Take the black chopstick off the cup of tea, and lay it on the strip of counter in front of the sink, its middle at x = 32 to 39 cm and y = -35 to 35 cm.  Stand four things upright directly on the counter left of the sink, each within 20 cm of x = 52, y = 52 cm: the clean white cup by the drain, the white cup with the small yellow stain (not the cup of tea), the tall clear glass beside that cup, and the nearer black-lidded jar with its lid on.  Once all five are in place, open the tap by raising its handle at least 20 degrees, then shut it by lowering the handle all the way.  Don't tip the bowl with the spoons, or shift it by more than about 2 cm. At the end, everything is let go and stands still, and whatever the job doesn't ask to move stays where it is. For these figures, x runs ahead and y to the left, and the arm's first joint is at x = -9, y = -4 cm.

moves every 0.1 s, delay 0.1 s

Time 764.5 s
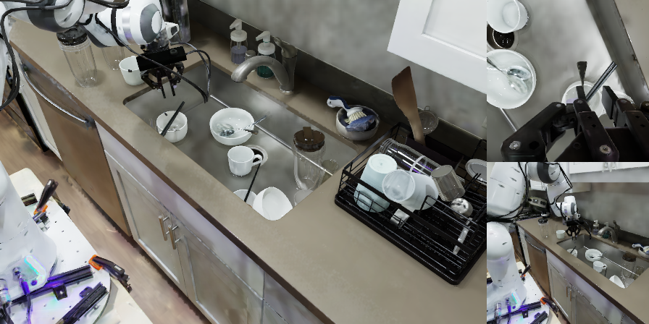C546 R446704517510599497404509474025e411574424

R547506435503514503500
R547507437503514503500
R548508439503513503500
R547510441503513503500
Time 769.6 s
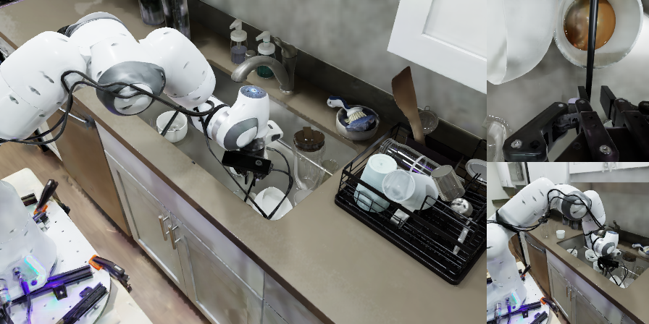C546 R506753474499600500404499527012e444607417

R502501500500500499488
R501499498499500500495
R499499498500501500495
R499499498500501500495
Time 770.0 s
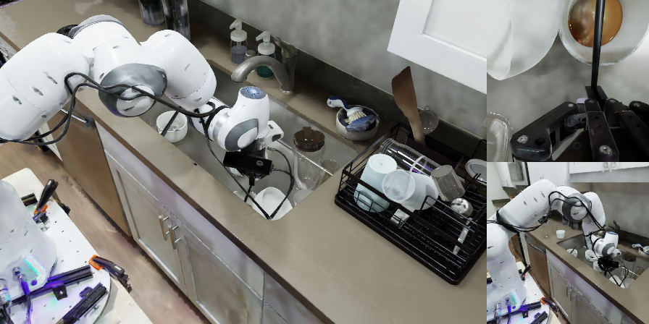C546 R507754474500600500404500527006e444609417

R498499498
R498499498
R498499498
R498499498
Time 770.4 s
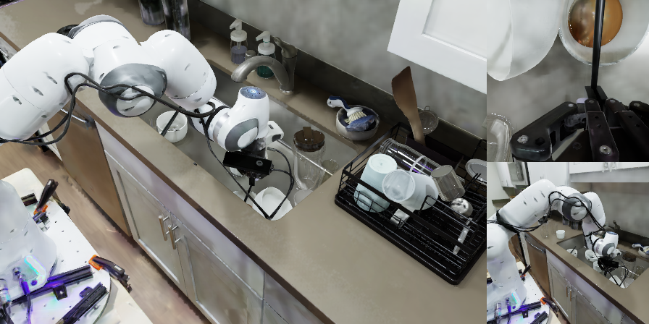C546 R507754474500600500404500527006e444609417

R498499498
R498499498
R498499498
R498499498
R498499498
R498499498
R498499498
R498499498
R498499498
R499499499
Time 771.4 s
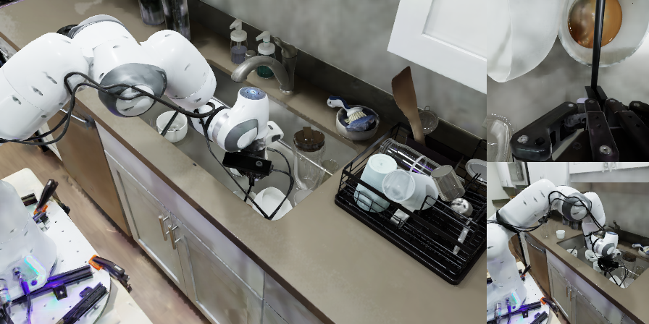C546 R507754474500600500404500528006e444608417

hold
hold
hold
R500499502
R500499502
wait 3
R500495508
R500491514
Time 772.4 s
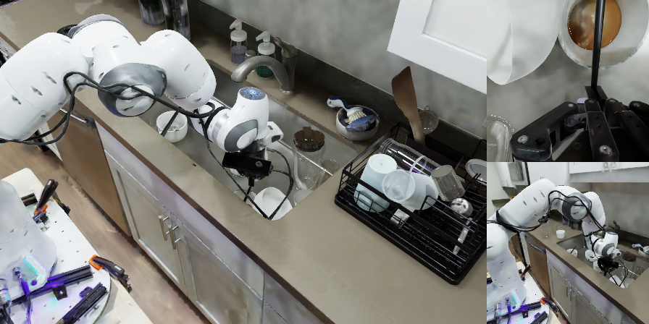C546 R507754474500600500404500527006e444608417

R502485518
R503480519
R505471517
R505464514
